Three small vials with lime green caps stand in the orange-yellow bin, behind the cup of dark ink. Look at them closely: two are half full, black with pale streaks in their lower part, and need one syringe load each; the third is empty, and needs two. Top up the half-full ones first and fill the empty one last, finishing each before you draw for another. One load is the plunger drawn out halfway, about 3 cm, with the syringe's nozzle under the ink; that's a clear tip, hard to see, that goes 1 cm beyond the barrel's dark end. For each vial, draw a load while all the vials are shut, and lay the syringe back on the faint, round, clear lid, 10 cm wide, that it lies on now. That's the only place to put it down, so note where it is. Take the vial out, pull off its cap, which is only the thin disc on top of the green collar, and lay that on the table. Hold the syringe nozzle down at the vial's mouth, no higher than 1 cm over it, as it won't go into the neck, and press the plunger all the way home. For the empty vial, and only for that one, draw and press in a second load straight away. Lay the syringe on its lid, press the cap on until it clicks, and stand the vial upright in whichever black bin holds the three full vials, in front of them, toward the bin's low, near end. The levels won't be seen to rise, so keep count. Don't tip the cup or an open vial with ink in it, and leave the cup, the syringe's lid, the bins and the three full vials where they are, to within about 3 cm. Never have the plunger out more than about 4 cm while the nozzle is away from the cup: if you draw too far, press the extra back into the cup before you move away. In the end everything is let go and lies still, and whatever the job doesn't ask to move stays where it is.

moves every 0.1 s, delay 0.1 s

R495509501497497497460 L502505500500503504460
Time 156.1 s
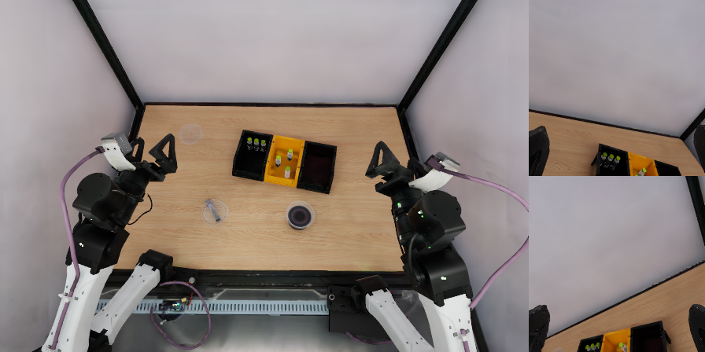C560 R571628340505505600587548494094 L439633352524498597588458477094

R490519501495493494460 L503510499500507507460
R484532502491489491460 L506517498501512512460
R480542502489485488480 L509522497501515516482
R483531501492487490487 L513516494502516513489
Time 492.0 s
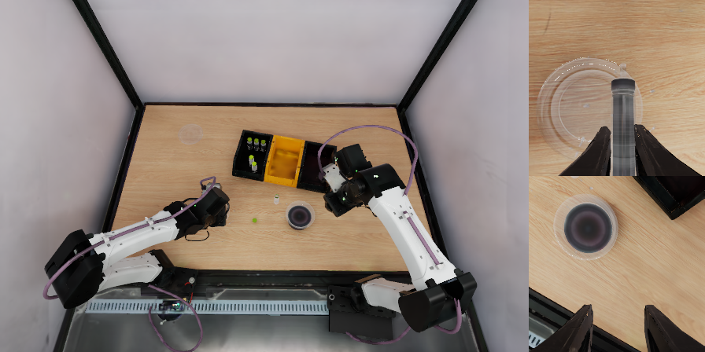C560 R549692337485597521583501556035 L462726345515585551599488490015

L481506513516500512490
L484504514514498511490
L487503514512497509490
L488503514510496509490
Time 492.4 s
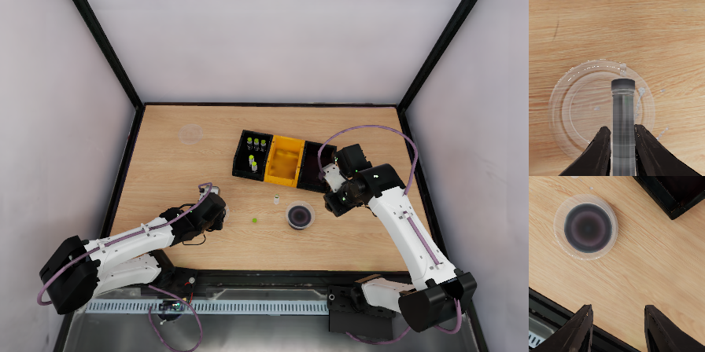C560 R549692337485597521583501556035 L460727345515582555599491486015

L488503513509496508490
L487504512509496508490
L487504512509496508490
L488503511508496508490
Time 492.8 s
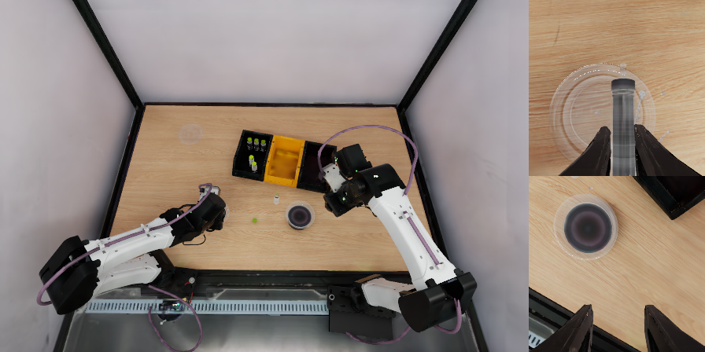C560 R549692337485597521583501556035 L460727345515581557599493485015

L490500511507496507490
L493498509506496505490
L494498507504497503490
L495498504503497502490
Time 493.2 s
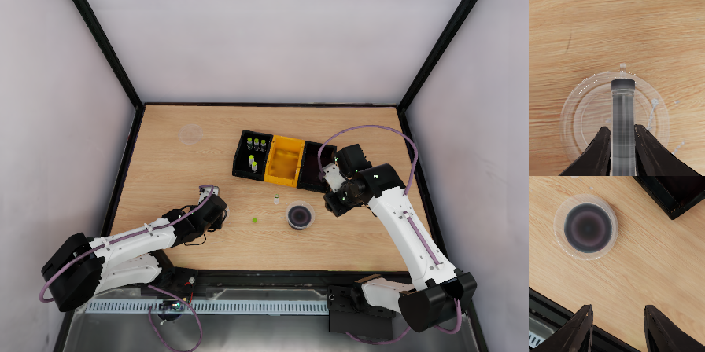C560 R549692337485597521583501556035 L458728348510578561599498487015

L496500501
L497501499
L498502498
L500502498
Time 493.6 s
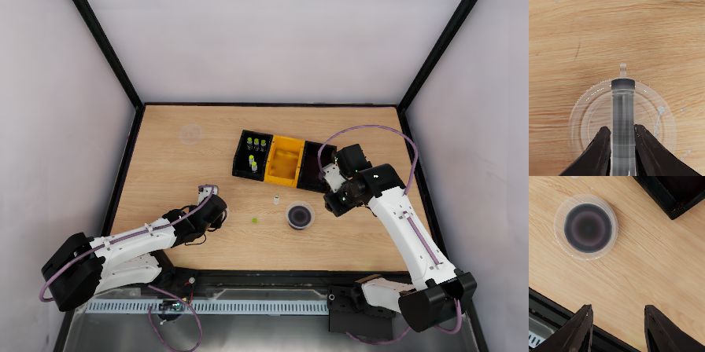C560 R549692337485597521583501556035 L457727349507577563599500488015

L500502498
hold
hold
hold
L500506499
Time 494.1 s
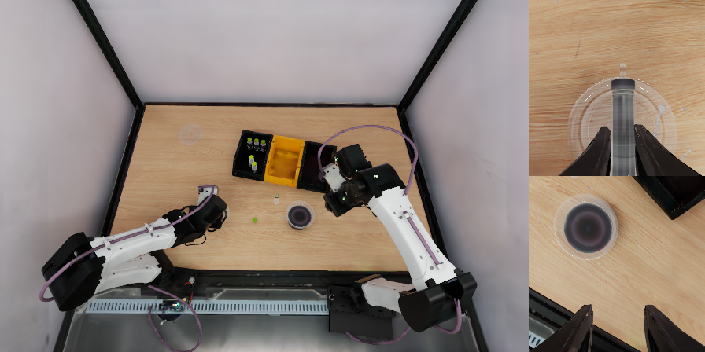C560 R549692337485597521583501556035 L457727348507577563599500489015

L500511499
L500512500
L502509501
L505505504
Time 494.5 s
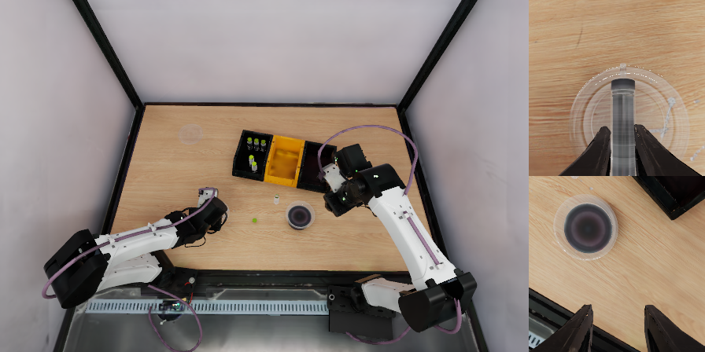C560 R549692337485597521583501556035 L456731347505579561599502489015

L506504504502501497490
L505505504
L505505504
L505505504
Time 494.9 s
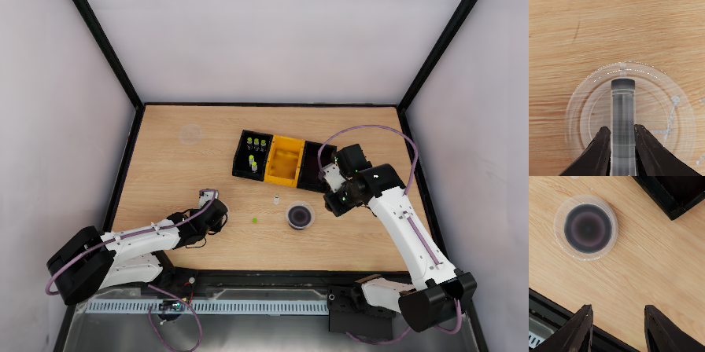C560 R549692337485597521583501556035 L456734347505579561599502489015

L505504504
L505501503
L505499503
L505497503
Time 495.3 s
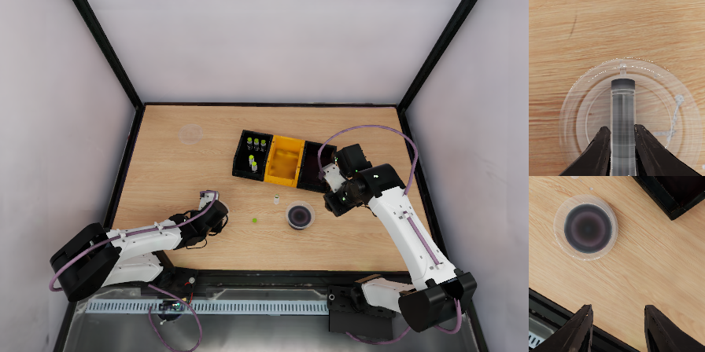C560 R549692337485597521583501556035 L456736348506578562599502489015

L504498503
L503498502
L503498502
L503499502
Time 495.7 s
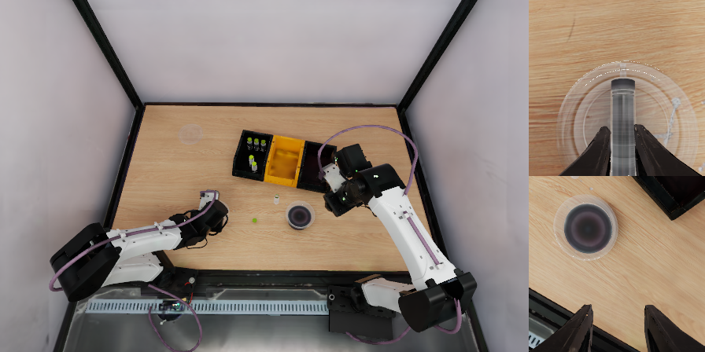C560 R549692337485597521583501556035 L457735348506578562599501489015

L502499501
hold
hold
hold
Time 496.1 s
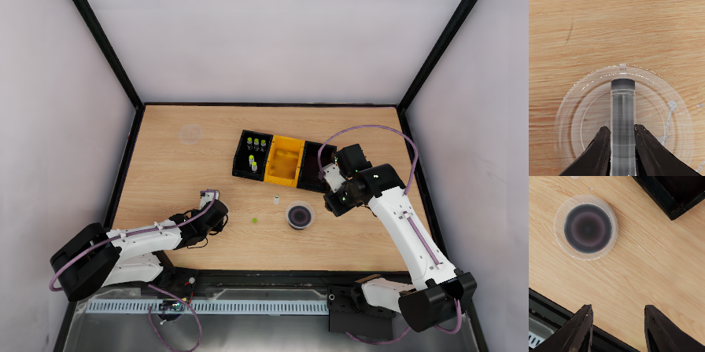C560 R549692337485597521583501556035 L457735348507577563599500489015

hold
L500500499499501500524
L500500500499500500524
L500500500500500500521
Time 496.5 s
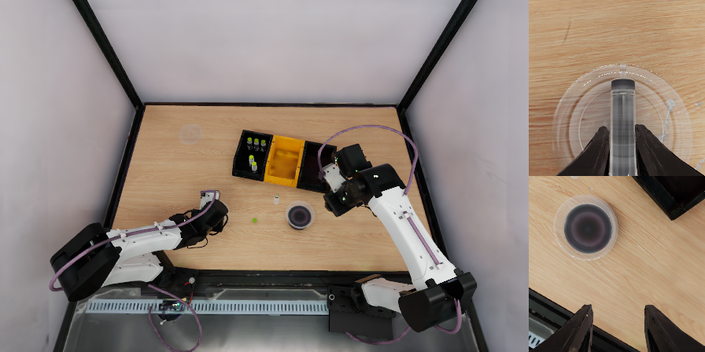C560 R549692337485597521583501556035 L457735348508578562599500488026

hold
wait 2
L499493501
L500487501
L500481502
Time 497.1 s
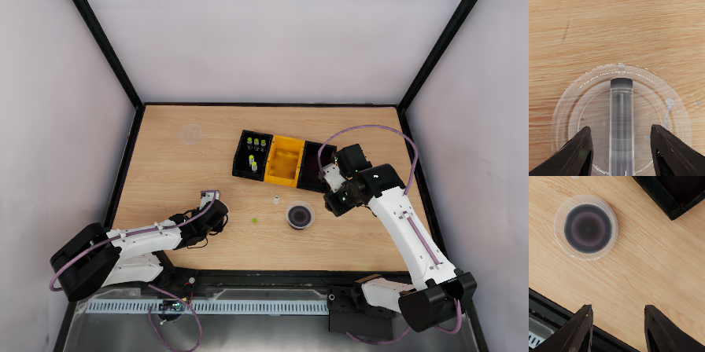C560 R549692337485597521583501556035 L457735348508578562599500488037

L501476503
L507473503498500501493
L511475500495501502493
L522481496488504504494
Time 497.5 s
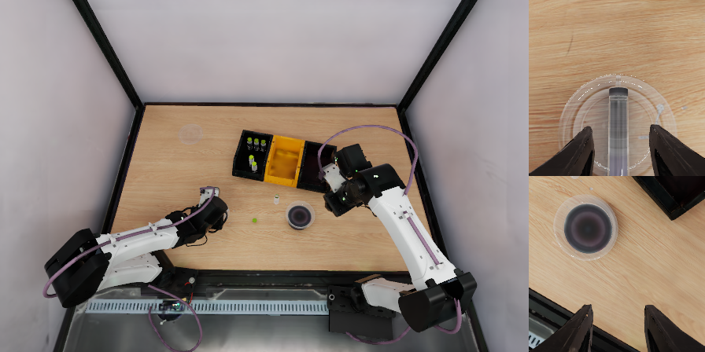C560 R549692337485597521583501556035 L459729349509578563599499487034

L529489491482505505500
L537497486477507507500
L540500483475507507500
L527501485481505505500
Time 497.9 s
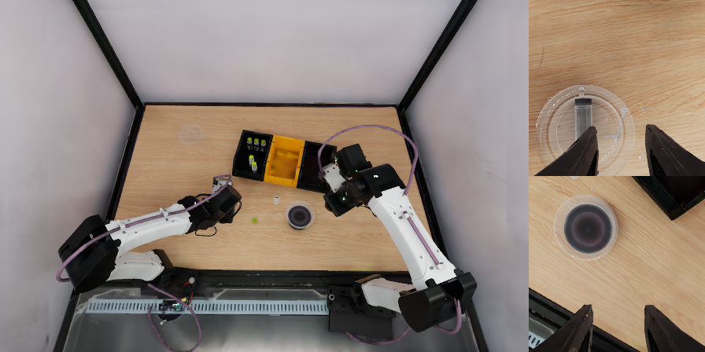C560 R549692337485597521583501556035 L471724349508587549598502480030

L527501484480505505500
L526501482479505505500
L525499485482504504500
L525500485482504504500
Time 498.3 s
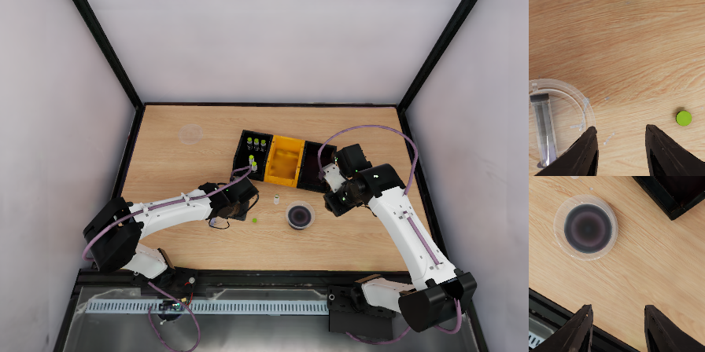C560 R549692337485597521583501556035 L479724348507593535597502475030

L519501484483503505500
L520500485483503505500
L517500486486503504500
L511502486488503504500
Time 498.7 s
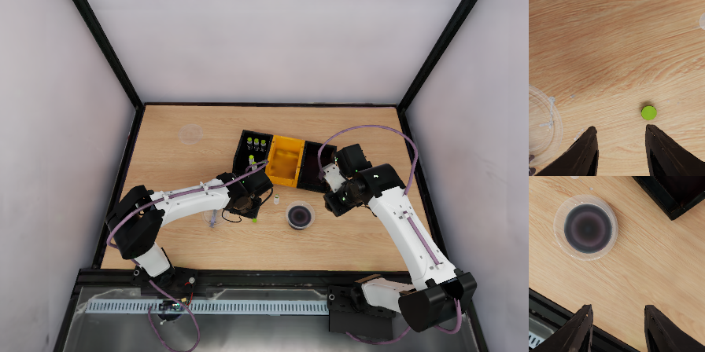C560 R549692337485597521583501556035 L487725346506597522596500471030

L507503487490502503500
L507504489491502503500
L507505490493502503500
L508504491494502503500
